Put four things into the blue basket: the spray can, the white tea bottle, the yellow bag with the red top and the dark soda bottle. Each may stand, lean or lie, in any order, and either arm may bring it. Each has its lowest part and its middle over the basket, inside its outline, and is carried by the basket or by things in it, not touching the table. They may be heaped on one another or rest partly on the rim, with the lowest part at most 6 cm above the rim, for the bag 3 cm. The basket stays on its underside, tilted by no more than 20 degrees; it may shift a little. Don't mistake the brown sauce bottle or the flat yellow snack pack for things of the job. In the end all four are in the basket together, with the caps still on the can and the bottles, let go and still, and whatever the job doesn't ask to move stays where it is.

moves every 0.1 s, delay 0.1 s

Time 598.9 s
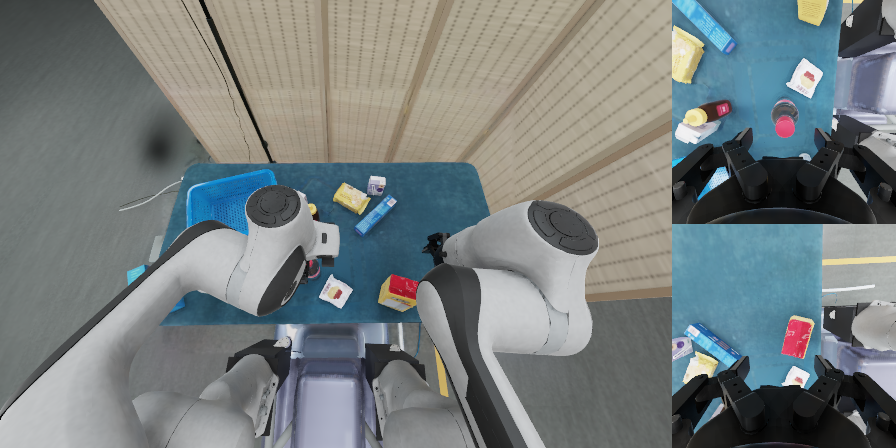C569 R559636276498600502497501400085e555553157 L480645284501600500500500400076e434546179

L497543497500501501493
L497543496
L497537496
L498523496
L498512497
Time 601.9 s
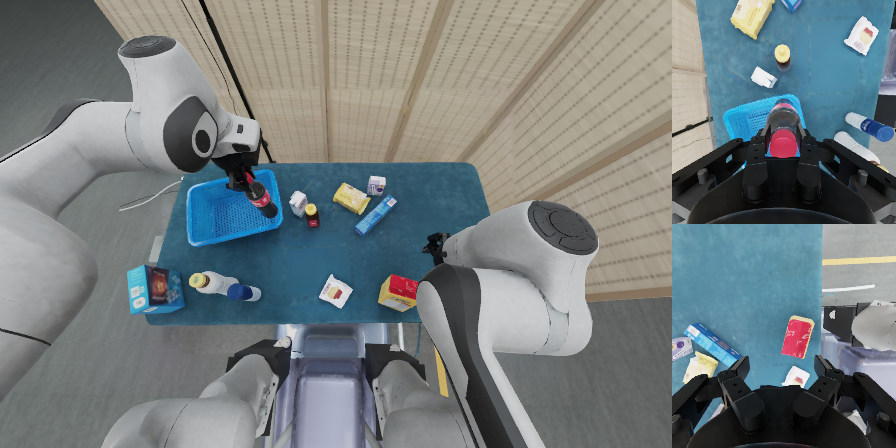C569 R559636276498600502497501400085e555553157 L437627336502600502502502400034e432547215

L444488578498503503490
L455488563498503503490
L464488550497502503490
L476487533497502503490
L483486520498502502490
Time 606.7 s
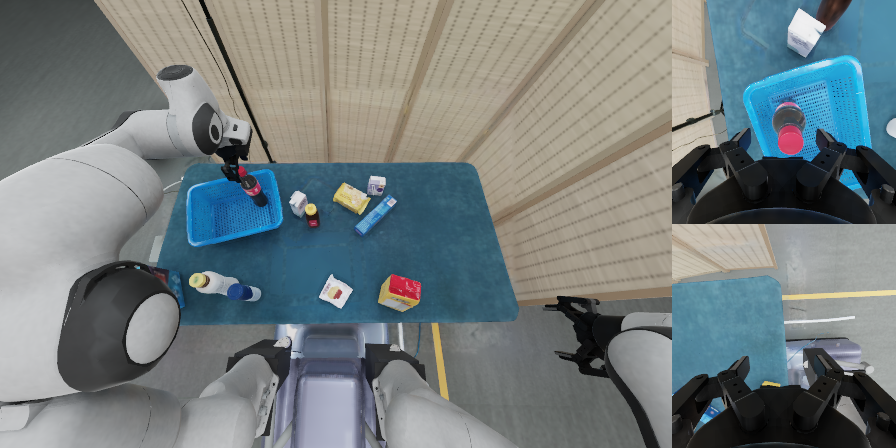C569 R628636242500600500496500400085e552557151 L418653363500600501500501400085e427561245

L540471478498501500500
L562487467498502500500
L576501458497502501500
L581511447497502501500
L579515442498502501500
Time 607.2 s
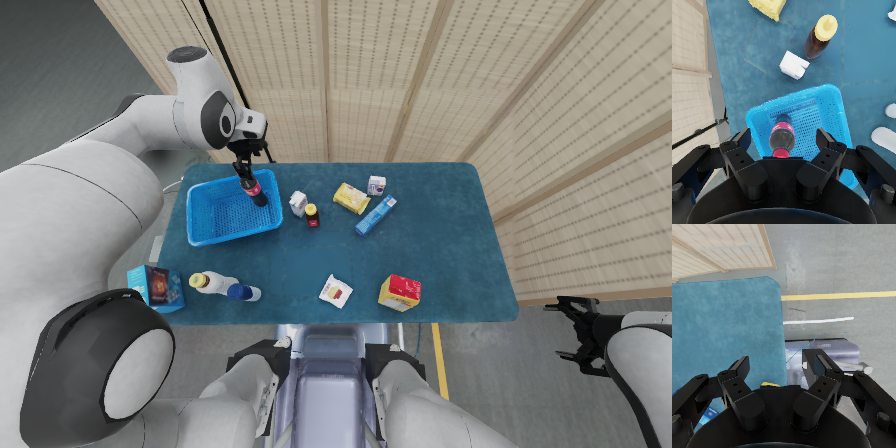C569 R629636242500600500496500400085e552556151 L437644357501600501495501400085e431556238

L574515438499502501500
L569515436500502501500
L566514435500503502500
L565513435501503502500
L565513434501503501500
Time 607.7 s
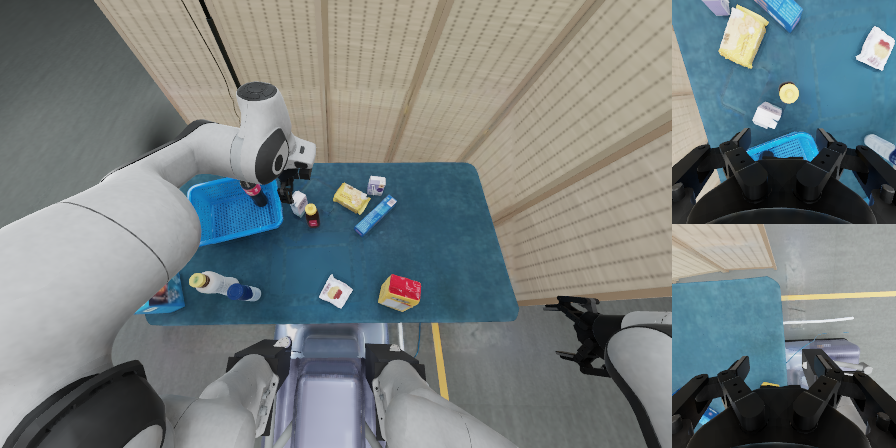C569 R629636242500600500496500400085e552556151 L468649338501600499489499401085e438551228

L565513435501503501500
L564513435501503501500
L564514436501503501500
L564514437501503500500
L563514437501503500500
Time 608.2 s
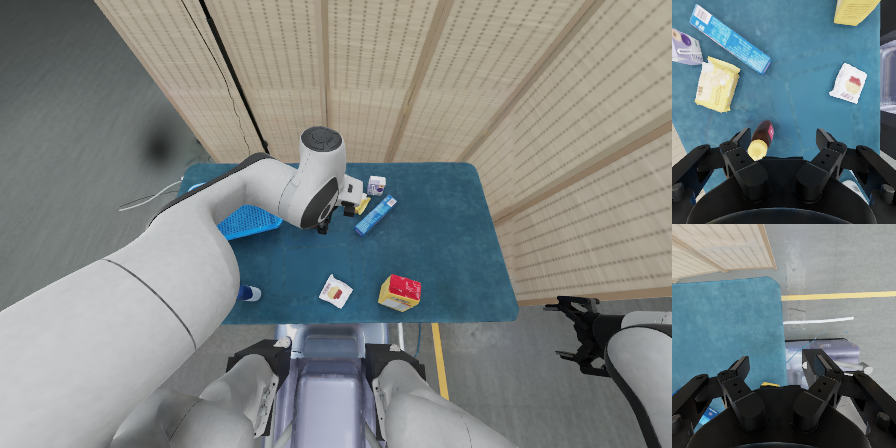C569 R629636242500600500496500400085e552556151 L496653316500600499481499402085e442548218

L563514438500503500500
L564513438500503500500
L564513439500503500500
L565514440500502500500
L566515442500502500500
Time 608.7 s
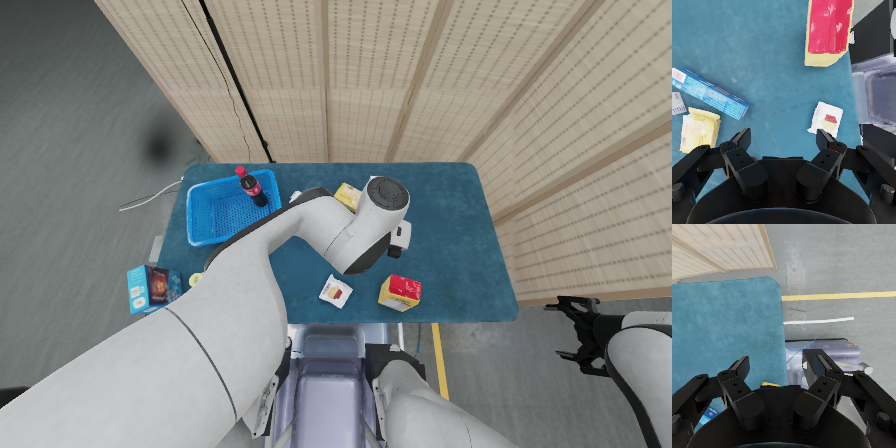C569 R629636242500600500496500400085e552556151 L523657293500600500474500404085e446548214

L567517444500502501500
L564518449
L563517455499500500500
L551515468
L540513478499499500500
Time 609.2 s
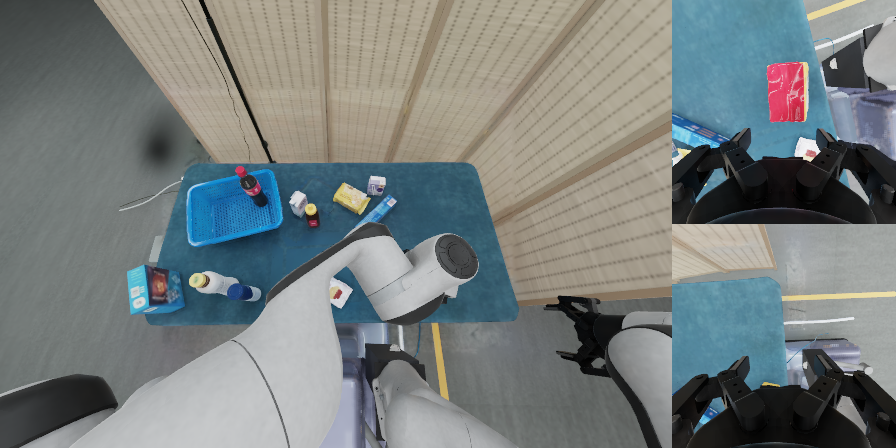C569 R629636242500600500496500400085e552556151 L547660270500600501469501405085e452549214

L525510491
L515508499
L508506503
L505505504
L504505503
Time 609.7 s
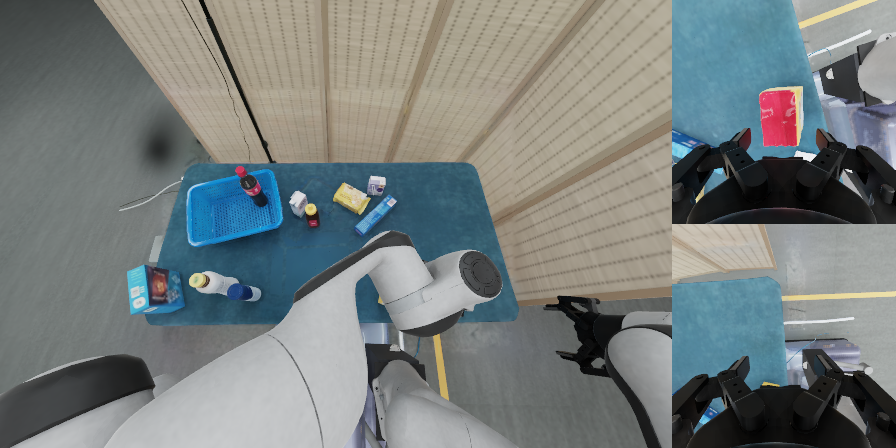C569 R629636242500600500496500400085e552556151 L554662266500600501468501405085e456551216

L504505503
L503505503
L502504502
L501502501
hold
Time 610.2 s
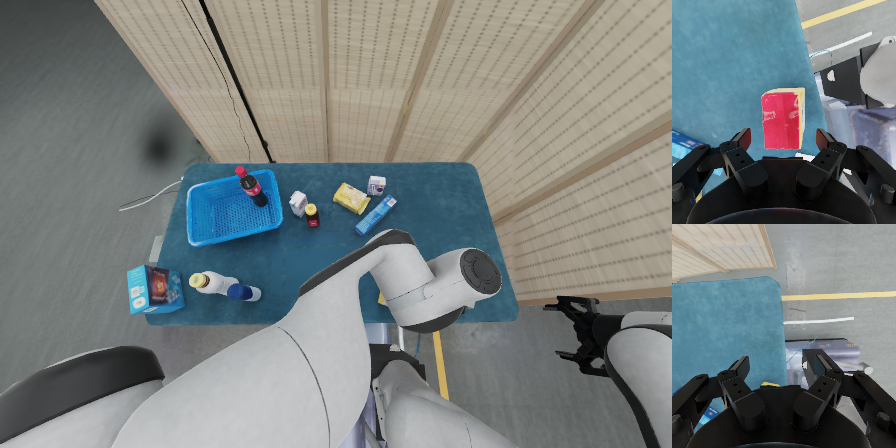C569 R628636242500600500497500400085e552556151 L555663267500600500470500405085e457552218

hold
L498498500
L498498499
L498499499
L498499499
L498499499
L498499499
L498499499
L499498499
L499498499
L502504499500499500500
L505510499500498500500
L505525499
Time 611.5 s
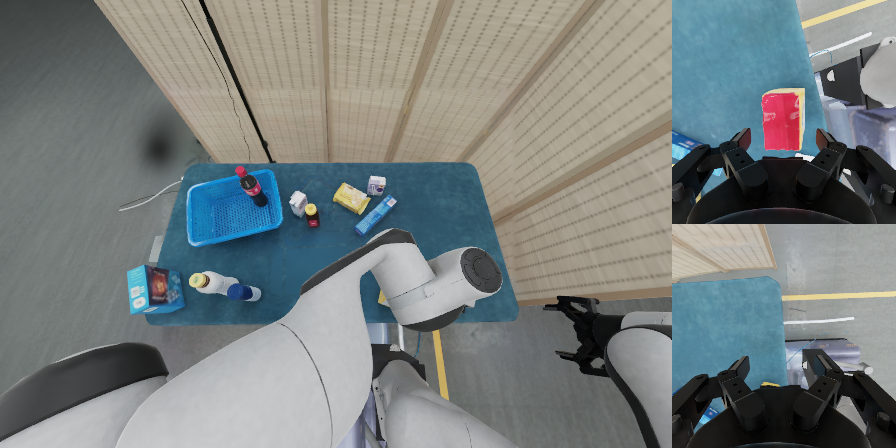C569 R628636242500600500497500400085e552556151 L555663267500600500470500405085e457552219

L506539499
L506546500
L506549500
L505541500
L505532500
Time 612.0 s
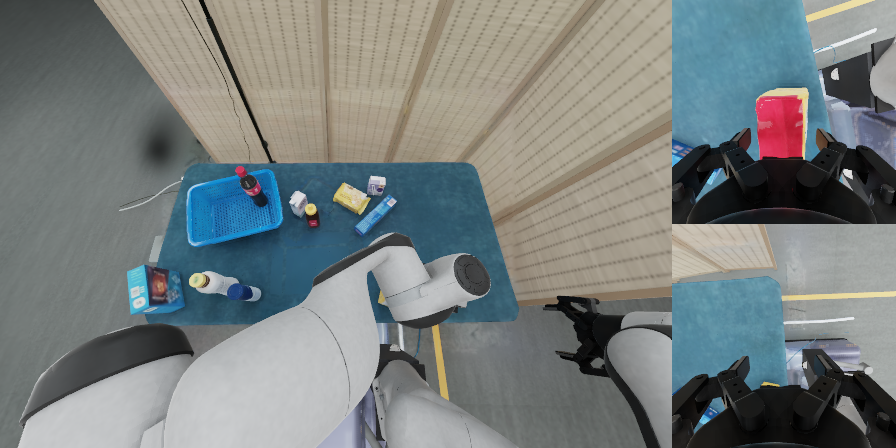C569 R628636242500600500497500400085e552556151 L555674267498600500471499404085e461555223

L505520500
L505511500500499497500
L505507500500499497460
L504505500501499497460
L504506500501499497460
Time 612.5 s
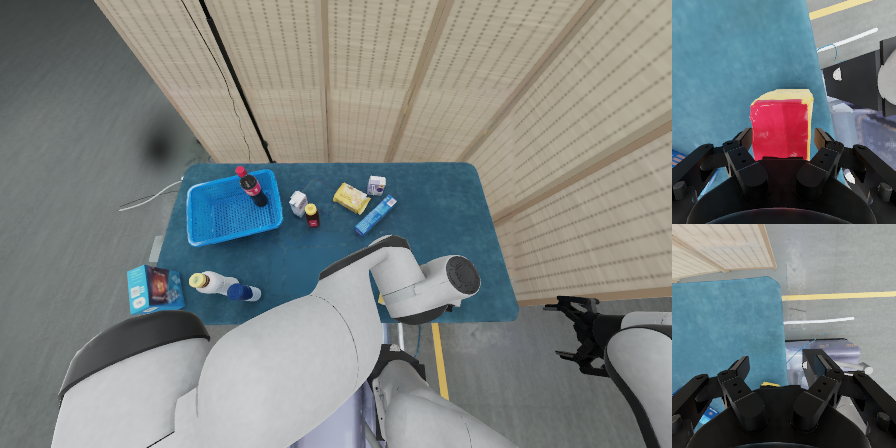C569 R628636242500600500497500400085e552556151 L556679267498600499472499404076e463557226

L504506500500499498460
L503506500500499498460
L503506500500499498460
L502497500500499498460
L500488499500499498460
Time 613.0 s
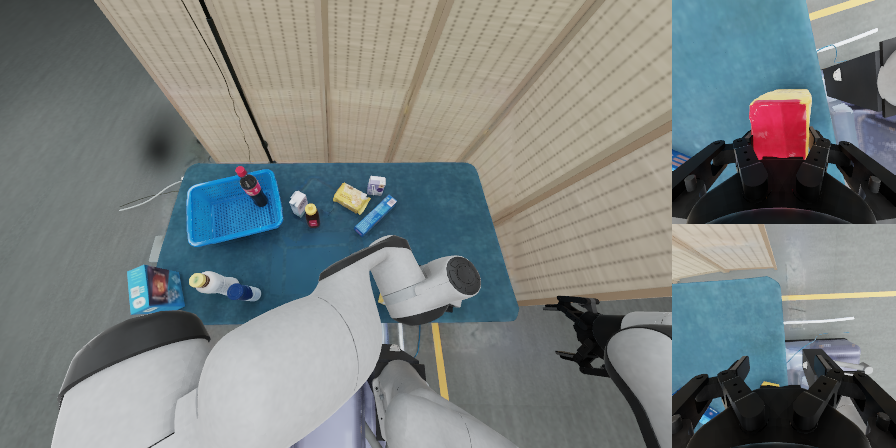C569 R628636242500600500496500400085e552556151 L556679266498600500472499404060e463557225

L500466499500499498460
L500444499
L493423500
L485409501
L462415507499500499490
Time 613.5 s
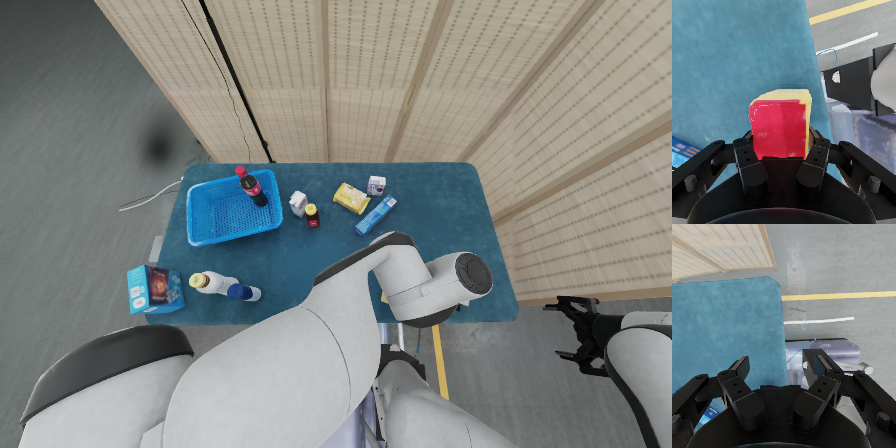C569 R628636242500600500496500400085e552556151 L556668268499600501473501404059e459554221

L442426512499499499490
L422449516498497499490
L408468518498496499490
L401483518498495499490
L400491516498495499490
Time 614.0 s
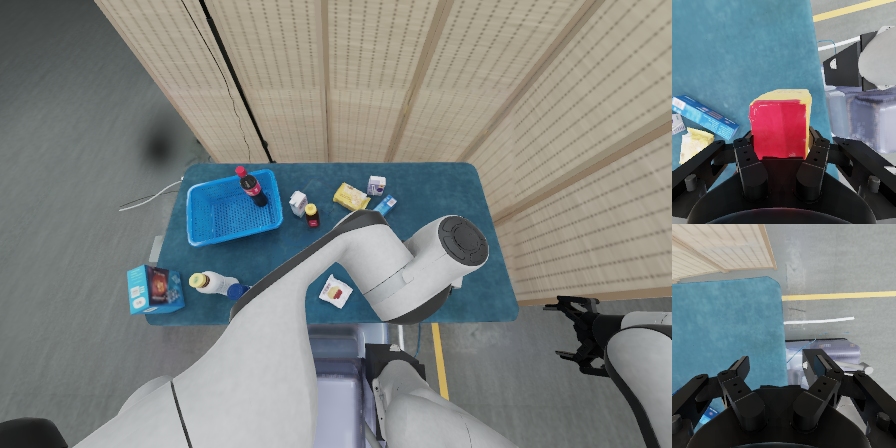C569 R628636242500600500496500400085e552556151 L536647276499600502478501403059e446547206

L402494516498494499490
L405494516499494498490
L409494518499494498490
L411493519499494497490
L414494522499493497490
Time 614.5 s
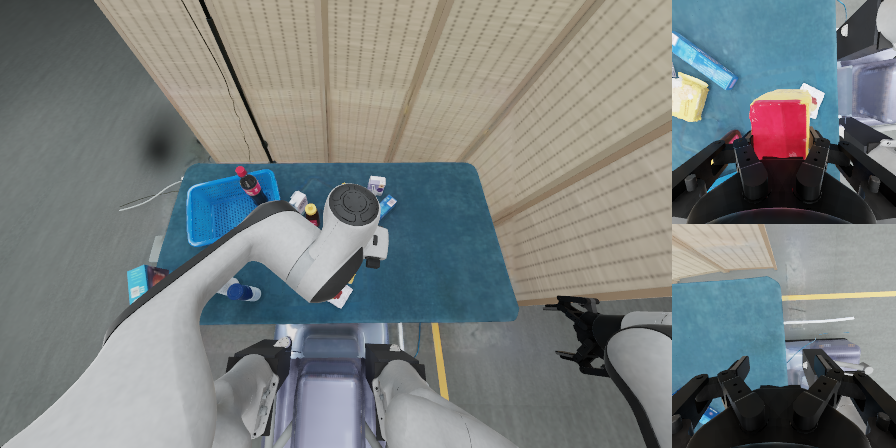C569 R628636242500600500496500400085e552556151 L500646287497600500488500401059e436545194

L415494524499493497490
L416494527500493497490
L417494530500493498490
L418494534501493499490
L419494537501493500490
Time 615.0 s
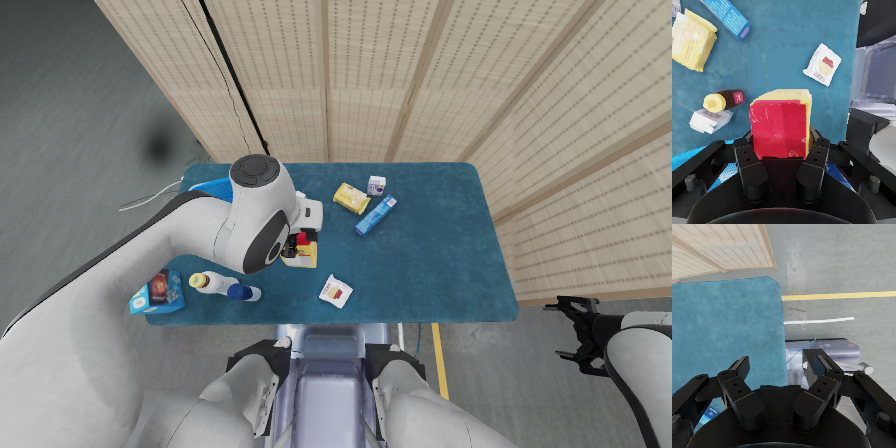C569 R628636242500600500496500400085e552556151 L467646299500600499500499400059e432545192

L421495541501494500490
L423495547501494500490
L425496553500494500490
L425497557500494500490
L426498560500494500490
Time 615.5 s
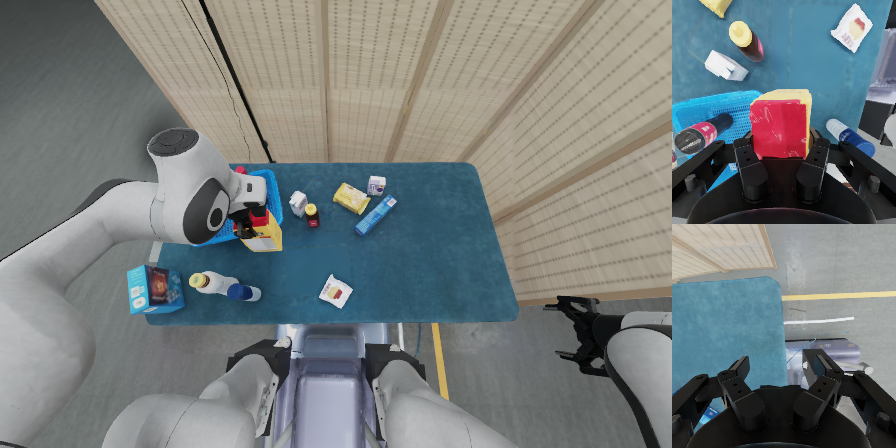C569 R628636242500600500496500400085e552556151 L436645311500600500513500401059e430545198

L426498562500495500490
L427498565499495500490
L427498566499495500490
L428498567499496499490
L430498567498496498490
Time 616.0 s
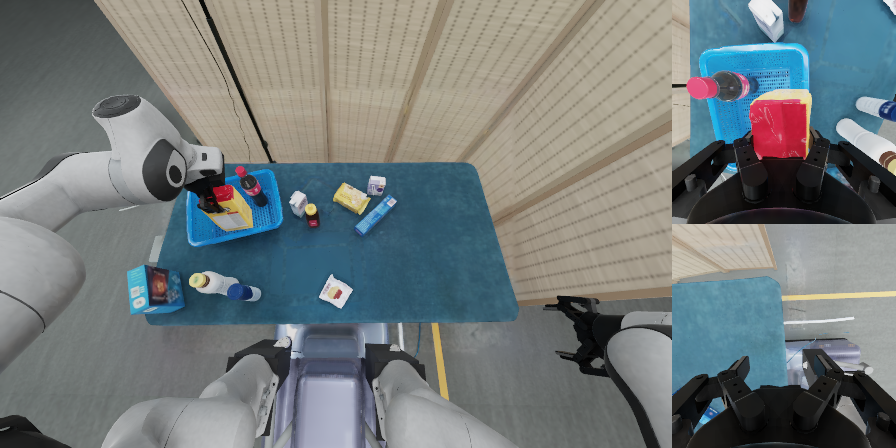C569 R628636242500600500496500400085e552556151 L407646331498600502523502403059e427548216

L436497563498497497490
L442497561498498496490
L456497551499499496490
L468497542499500496490
L484496528499501495490
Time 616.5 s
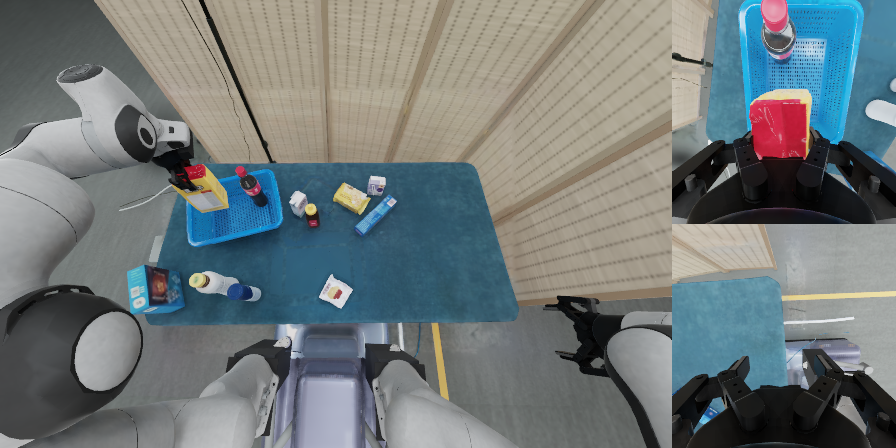C569 R628636242500600500496500400085e552556151 L382646349496600500529502404059e423556236

L496495518499502495490
L502494511500503495490
L504493507500503495490
L504493504500502495490
L505494503500502495490
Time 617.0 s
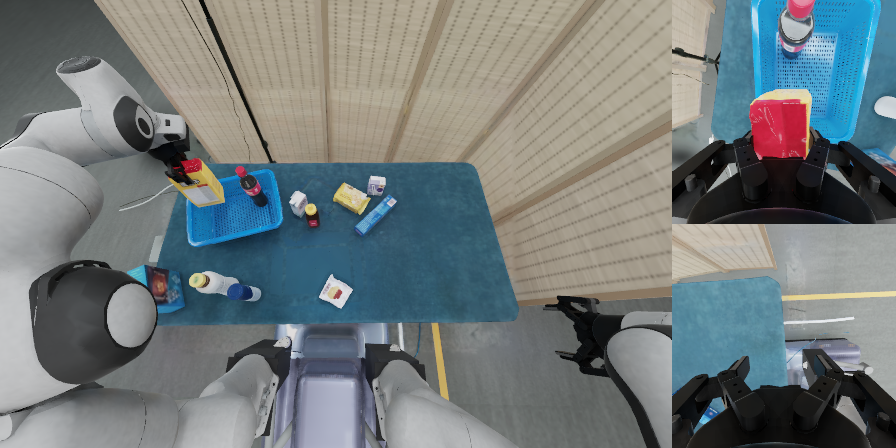C569 R628636242500600500496500400085e552556151 L379647353496600499530501404059e421560243

L503495503500502496490
L501497503500501497490
hold
hold
hold
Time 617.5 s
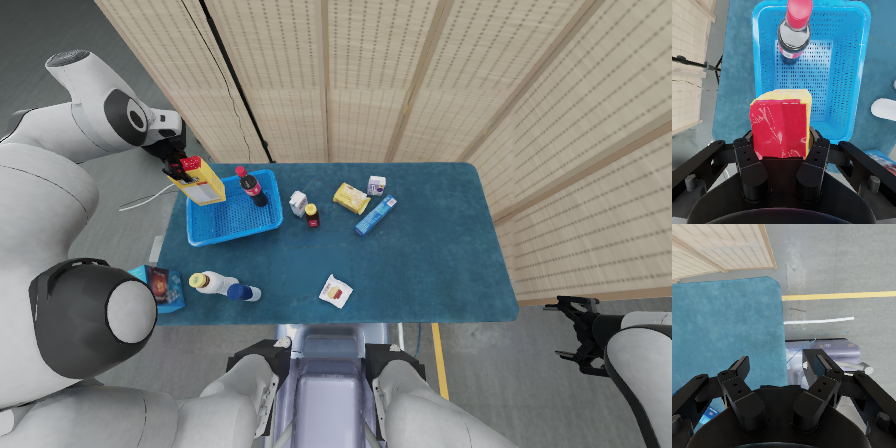C569 R628636242500600500496500400085e552556151 L379645354500600499528499404059e420560243

hold
hold
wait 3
L500507497
L501514494
L501532494
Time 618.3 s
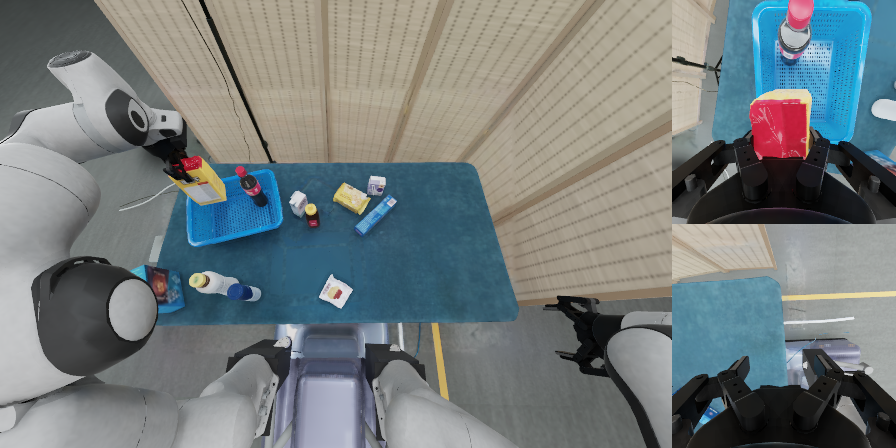C569 R628636242500600500496500400085e552556151 L380645354500600499528499404059e420561244

L501549495
L501564498
L501573499
L501567499
L500558499
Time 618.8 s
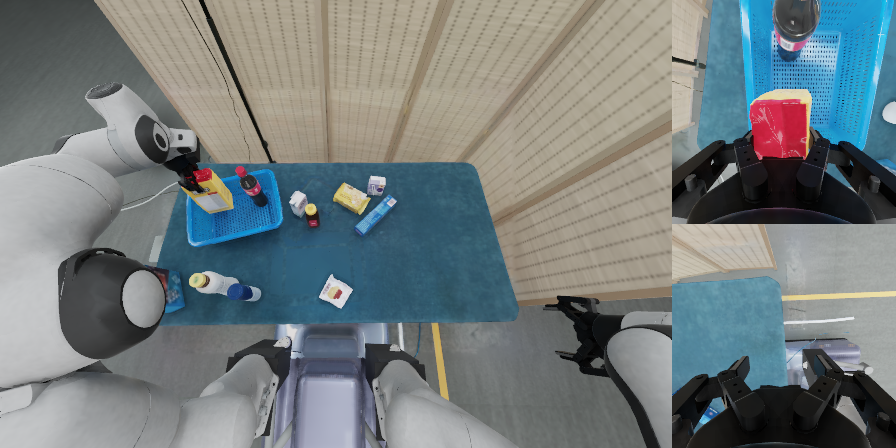C569 R628636242500600500496500400085e552556151 L380663354501600498529498404059e420564247

L500540499
L500527499503501501490
L500518499503501501490
L501514499503501500490
L501510498503501500490
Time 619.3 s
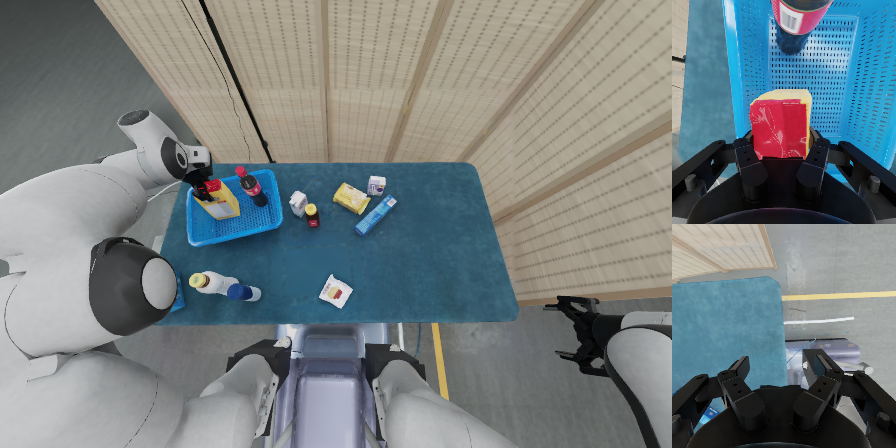C569 R628636242500600500496500400085e552556151 L380677354500600497529497404059e419568252

L501508498
L501508498503501500526
L501508498503501500526
L501508498503501501526
L500508496501501501519
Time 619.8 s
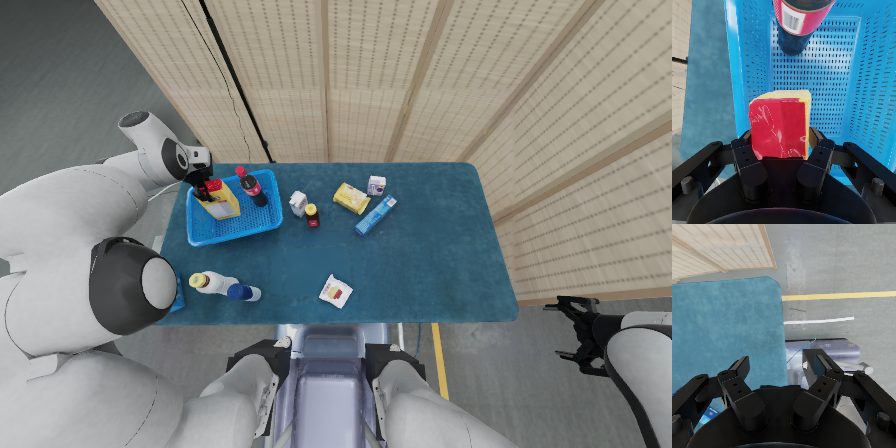C569 R628636242500600500496500400085e552556151 L380678354501600499529499404071e419568252

L501497495500501500510
L501483497
L501459499
L501439499
L503426488
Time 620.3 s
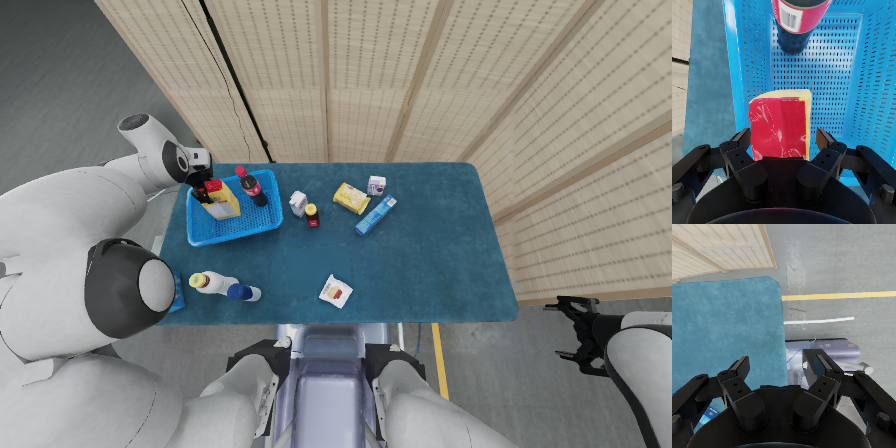C569 R628636242500600500496500400085e552556151 L380676354500600501528501404085e419566250

L504420479
L508435457
L511451437497500502500
L515472415497499503500
L520485401496499502500
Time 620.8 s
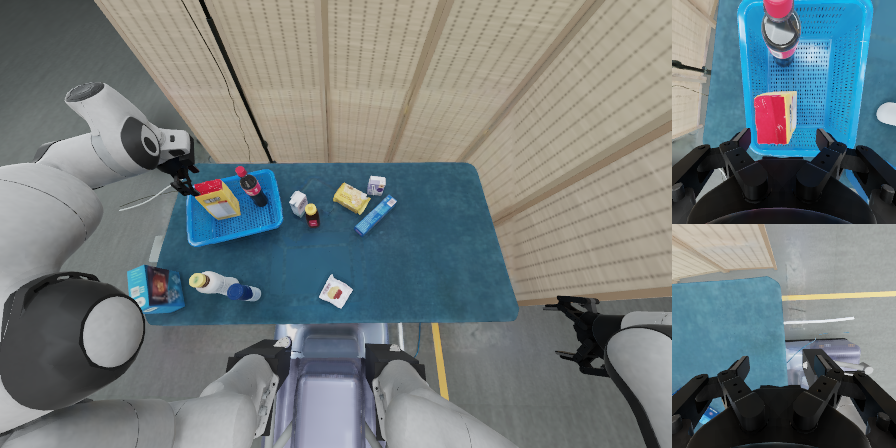C569 R628636242500600500496500400085e552556151 L382653346502600503527502404085e421556236

L523490395497499503500
L525491394499498503500
L525490395500498503500
L526490396501498503500
L525489398502499503500
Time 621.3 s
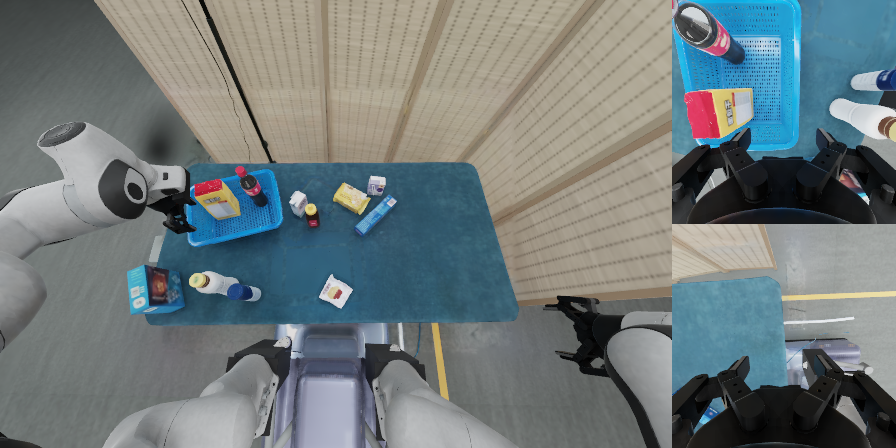C569 R628636242500600500496500400085e552556151 L390651313503600498527498404085e425546208

L523489399502499503500
L520490406502498503500
L517490411502498503500
L513490427501498503500
L509491443501498503500
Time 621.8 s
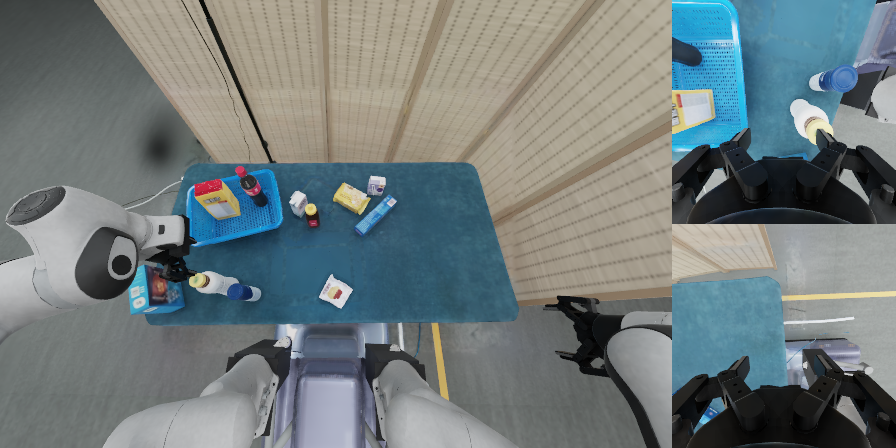C569 R628636242500600500496500400085e552556151 L400649282503600499526499403085e431548174

L504492463500498503500
L500493478500498504500
L496494488499497504500
L495495492498497504500
L494495494497497503500
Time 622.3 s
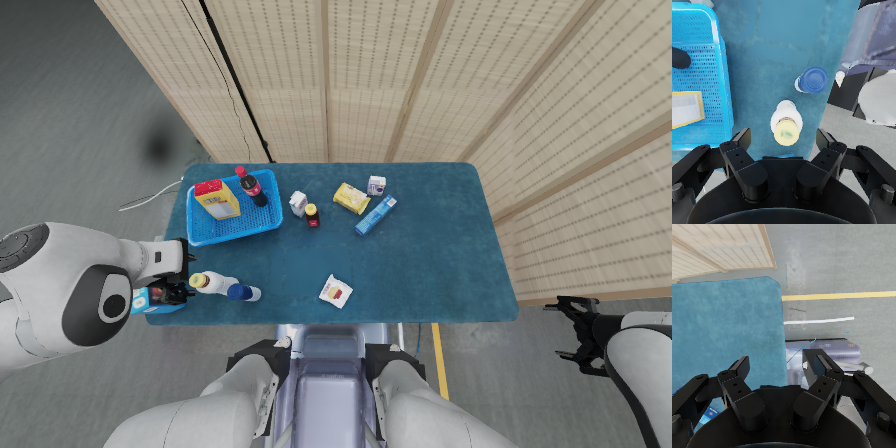C569 R628636242500600500496500400085e552556151 L403648271503600502526501403085e434554159

L493495494497498503500
L494495495498498503500
L496494497
L498495499
L499496501
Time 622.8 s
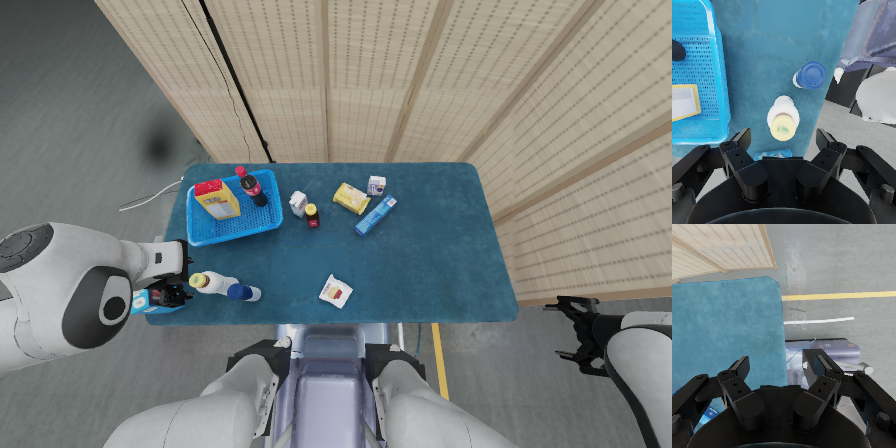C569 R628636242500600500496500400085e552556151 L402648270500600500528500404085e434554158

L500498501
hold
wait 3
L499509500
L498517500
L498534500
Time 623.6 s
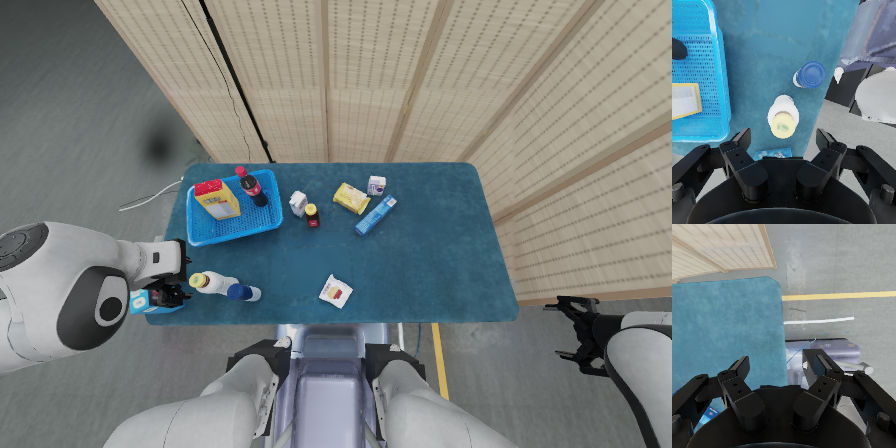C569 R628636242500600500496500400085e552556151 L401647269500600500528500404085e434554158

L498550500
L498559501
L498560500
L497549500
L497538501
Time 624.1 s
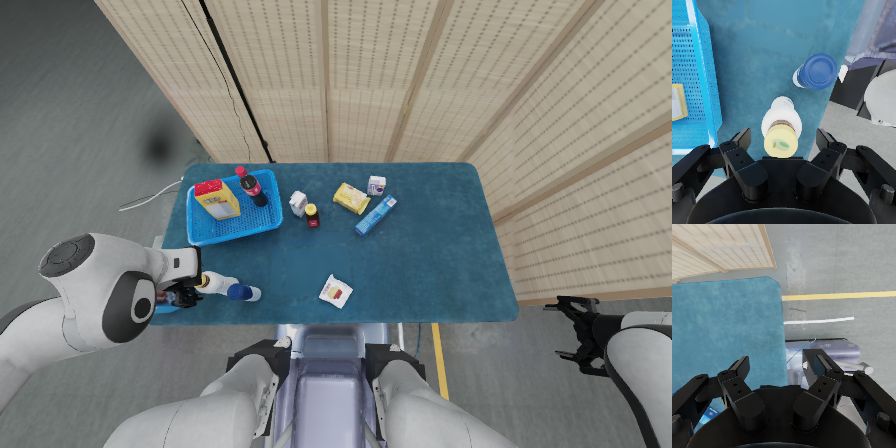C569 R628636242500600500496500400085e552556151 L402662269500600499528499404085e433551164

L496523502
L496514502
L496508502502500500460
L496506502502500500460
L496506502502500500460
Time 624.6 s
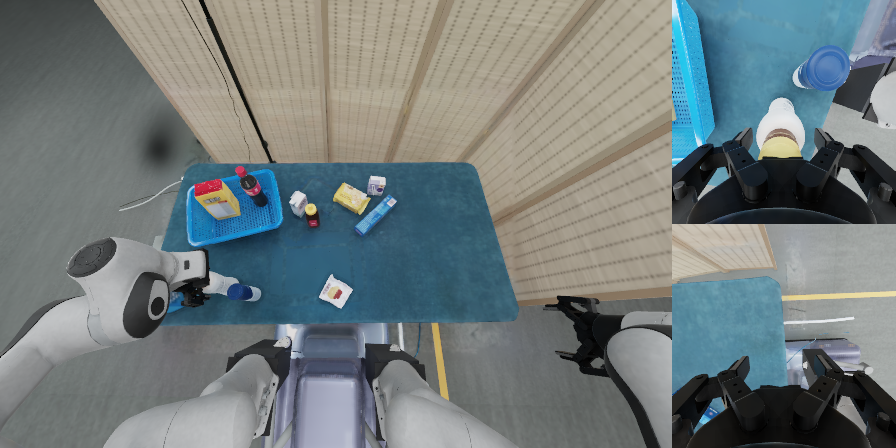C569 R628636242500600500496500400085e552556151 L402668269500600498528498404076e432549169

L496506502502500500460
L498506499501500499460
L498506499501500499460
L498498499501500499460
L499489499501500500460
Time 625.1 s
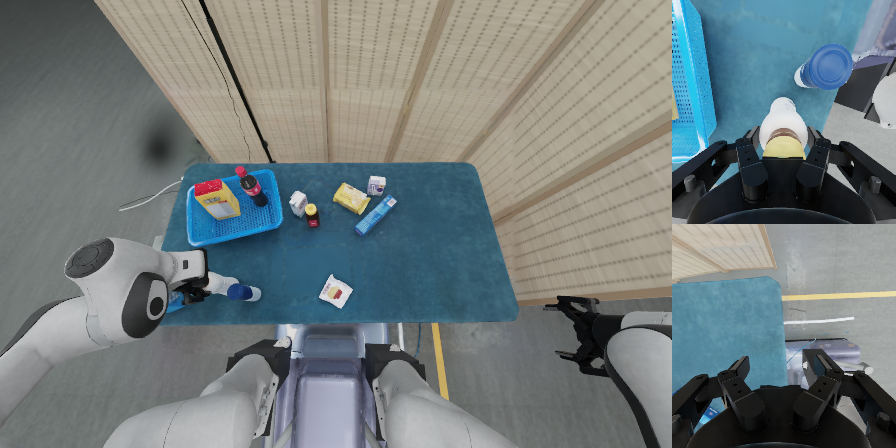C569 R628636242500600500496500400085e552556151 L401668269500600499528499404060e432549169

L499468499
L499448500501498500490
L500426506502495500490
L502410514503492500490
L508413534503488500490
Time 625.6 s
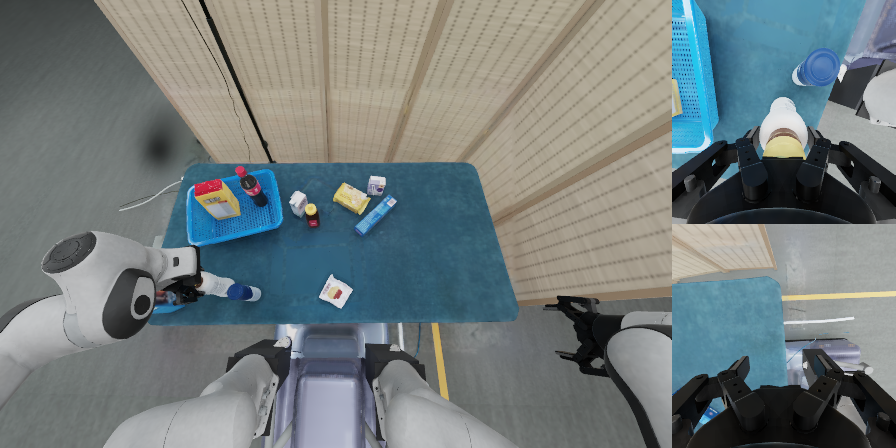C569 R628636242500600500496500400085e552556151 L400658269499600497530498405060e433550166

L514422552503485499490
L520443571502483498490
L524461585500482497490
L526478595498481496490
L526489601497480496490
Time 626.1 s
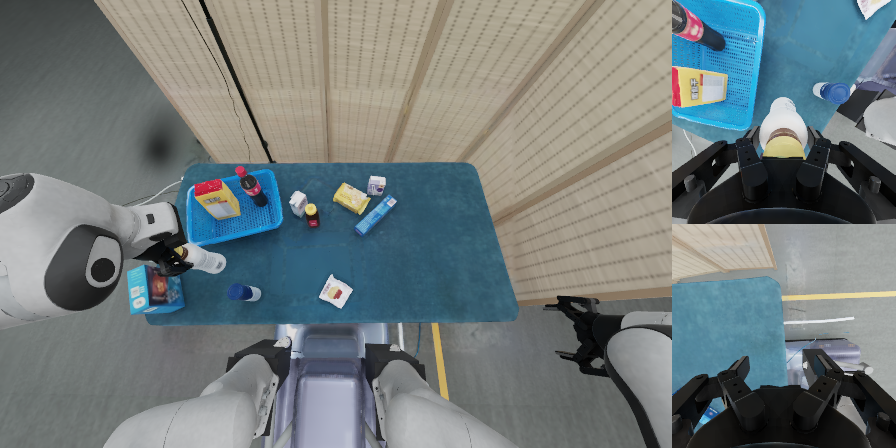C569 R628636242500600500496500400085e552556151 L402636287497600503548504413060e434549171

L525494605497481496490
L525495608499482496490
L523493602500484496490
L523491596500487496490
L520490577501490497490
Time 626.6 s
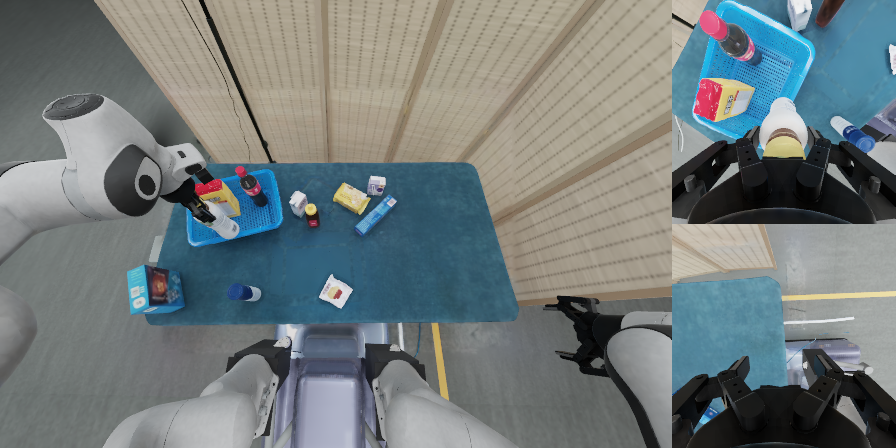C569 R628636242500600500496500400085e552556151 L408637319497600500567502426060e430545203

L518488560500493496490
L515487537500496496490
L513485521500498496490
L512484511500499496490
L513484506500499496490
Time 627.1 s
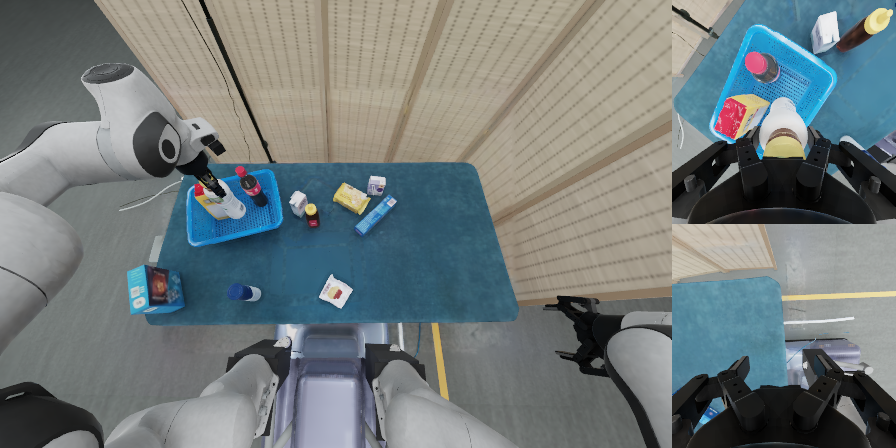C569 R628636242500600500496500400085e552556151 L409638336497600500572502430060e428548219

L513484504500499496490
L513485504500499496490
L511487504
L508492503
L504496502
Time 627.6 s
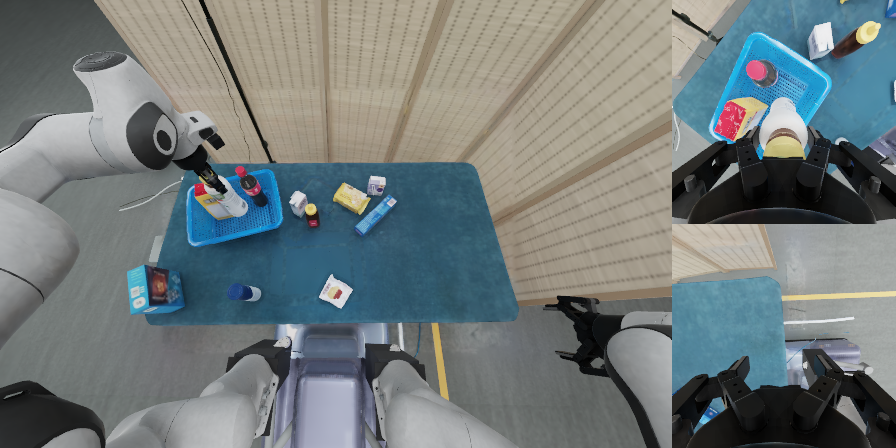C569 R628636242500600500496500400085e552556151 L412634337500600500572500431060e428548220

hold
L499502499
L499503499
L499502500
L499502500
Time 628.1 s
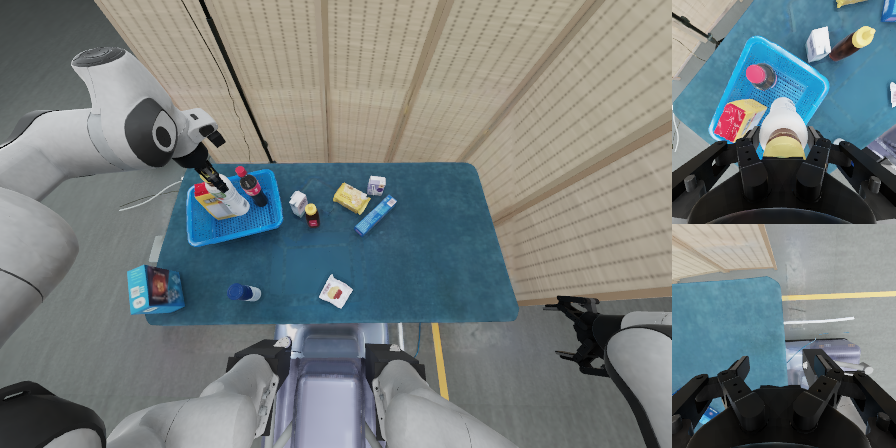C569 R628636242500600500496500400085e552556151 L413634337500600500572499431060e428548220

hold
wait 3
L498507501
L498515503
L498533503
L499549503
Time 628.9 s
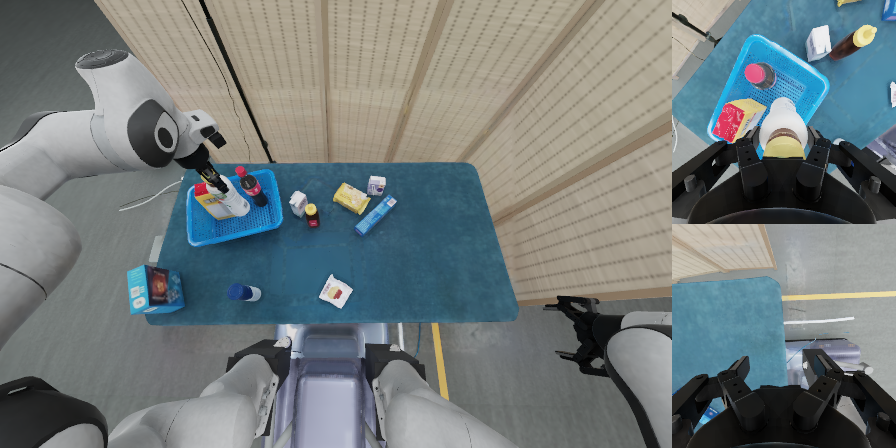C569 R628636242500600500496500400085e552556151 L412635337501600499572499431060e428549221

L499563502
L499571500
L499565499
L500556498
L500539499
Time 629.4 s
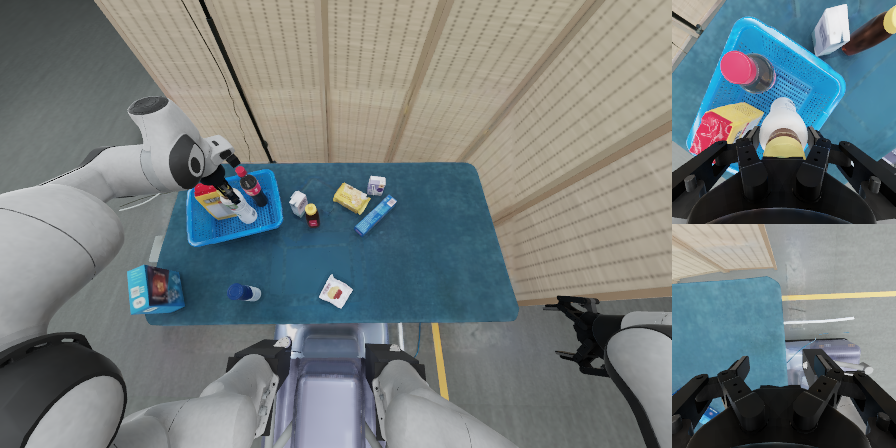C569 R628636242500600500496500400085e552556151 L412657338501600498572498431060e427551228

L500526499
L500517499
L500513499
L500509499
L500507498
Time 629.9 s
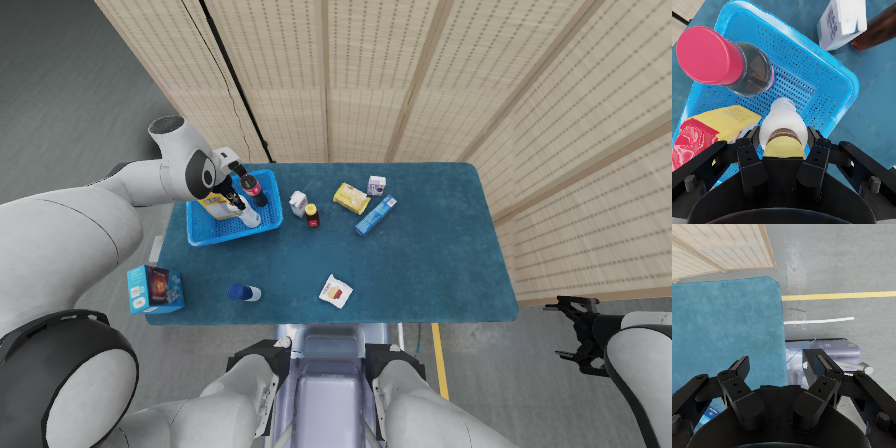C569 R628636242500600500496500400085e552556151 L412666338501600498573498431060e426553232

L500507498502501501525
L500507498502501501525
L500507498502501501525
L500508497501501501518
L500499495500501500508
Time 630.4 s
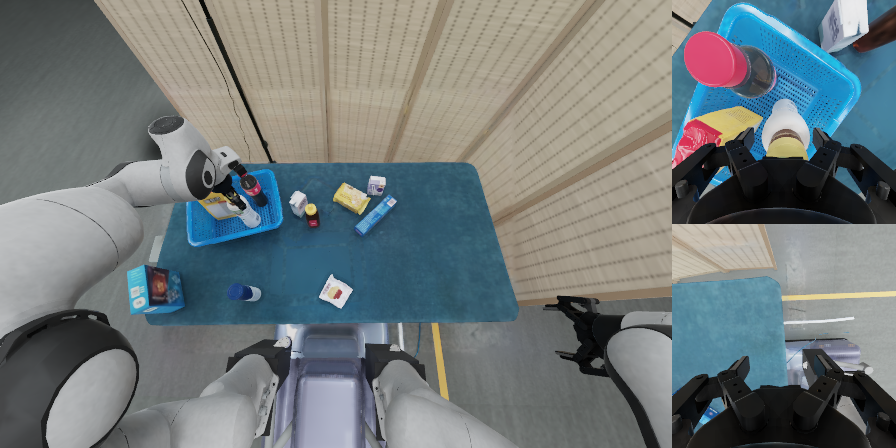C569 R628636242500600500496500400085e552556151 L412666339500600500573500431081e426553232

L500489494
L500467496
L500447496
L500439493499500501500
L499439492
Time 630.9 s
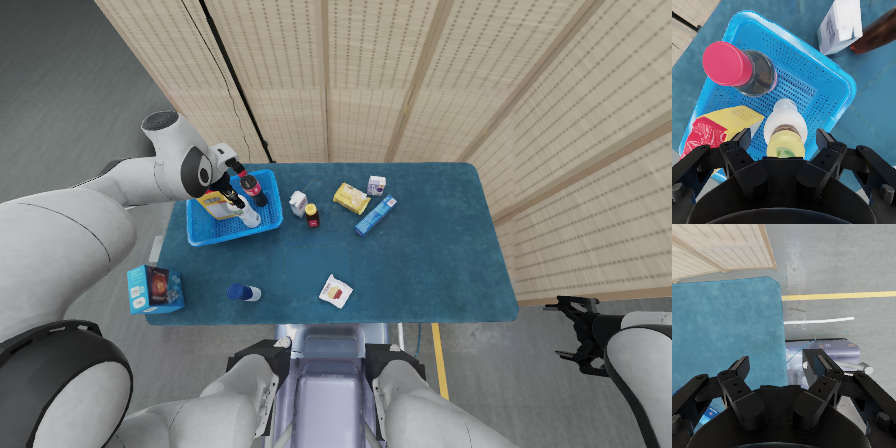C569 R628636242500600500496500400085e552556151 L412660339500600501573500431085e427552229

L495458477497497501500
L491477463496495502500
L491495440494491503500
L493507420493488504500
L501512404493485505500
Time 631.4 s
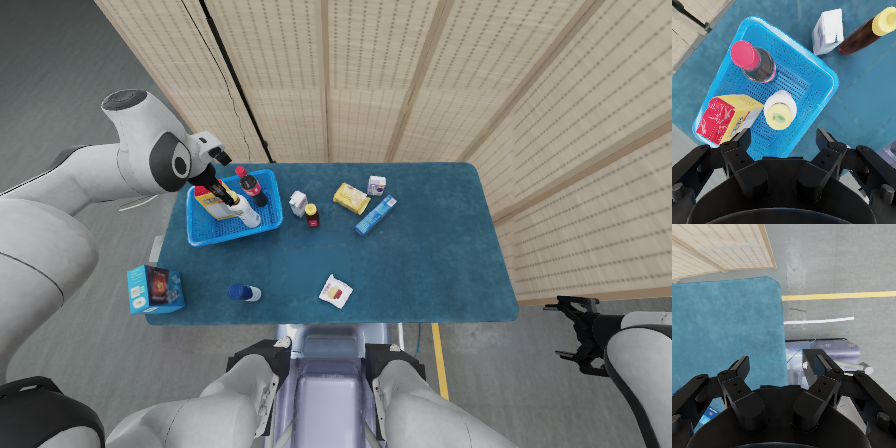C569 R628636242500600500496500400085e552556151 L410648331500600500577500436085e428548218

L508511396494483505500
L514510394494481505500
L518509394495480506500
L521509395495481506500
L522509396495482506500
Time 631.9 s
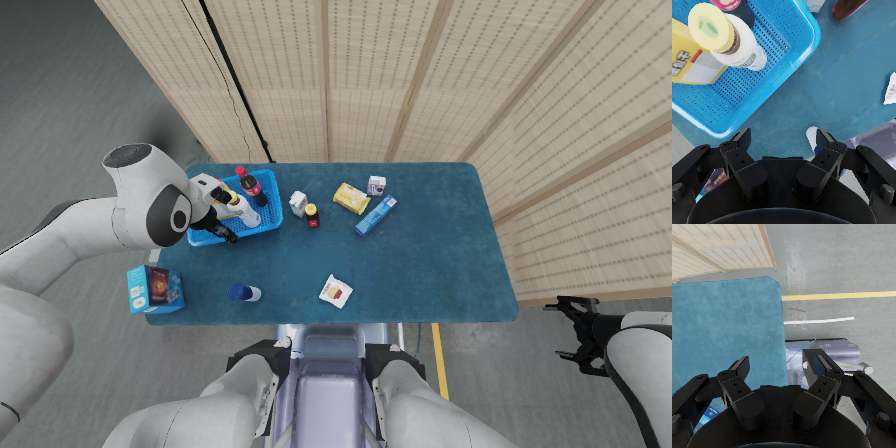C569 R628636242500600500496500400085e552556151 L415654299499600491589497455085e431545195

L520508402495484506500
L519507409496486505500
L515504428498490504500
L513502444499493503500
L509500465500496502500
